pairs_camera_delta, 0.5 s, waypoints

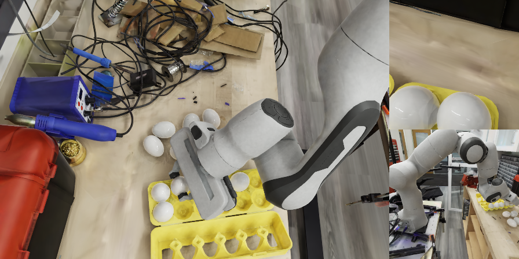R -36 127 650, -66 56 50, -39 -83 41, 43. Camera 711, 1 -45 -89

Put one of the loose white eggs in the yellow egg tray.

position x=+3 y=+5 z=+10 rotation rx=+0.1 ry=+0.3 rz=-0.1 grip=-3
